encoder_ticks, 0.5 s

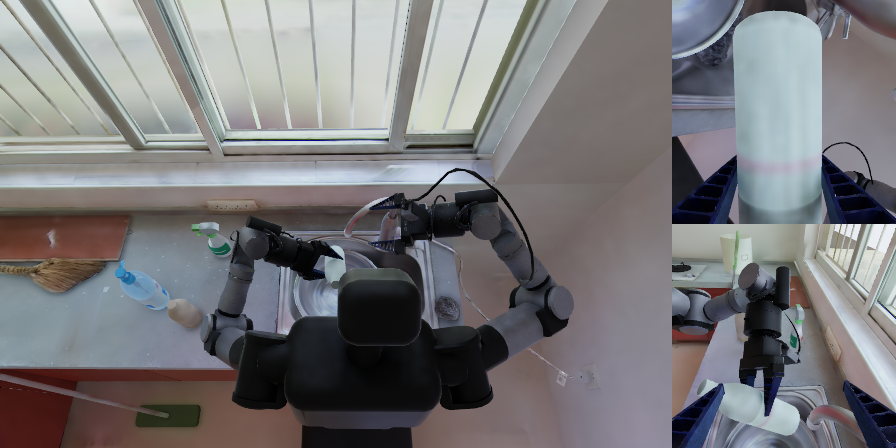R joints -46 -68 9 -115 -127 60 -133, 350 -41 622, 8 96 -28, 99 -6 8, 99. L joints -27 35 0 -111 92 94 13, 317 61 404, -2 -81 -59, 62 -47 63, 64. Camera -132 39 1575, 45 2 -89, 0 -100 -2
1522,1274,2149,736,602,2734,540,99,1746,2449,2054,786,3096,3113,2199,64

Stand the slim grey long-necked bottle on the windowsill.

1522,1274,2149,736,602,2734,540,99,1622,2532,2098,804,3287,3077,1807,23
